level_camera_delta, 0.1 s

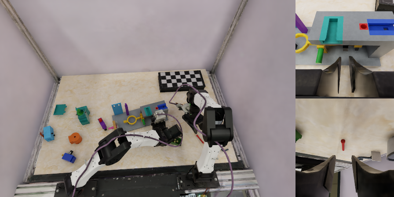R 285 920 412, 12 98 -19, 84 0 55, 39. L 38 931 476, -30 26 92, 95 0 32, 20. Camera 983, 0 83 56, 100 0 0

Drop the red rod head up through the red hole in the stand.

R500502499499500500501 L500500500500500500499
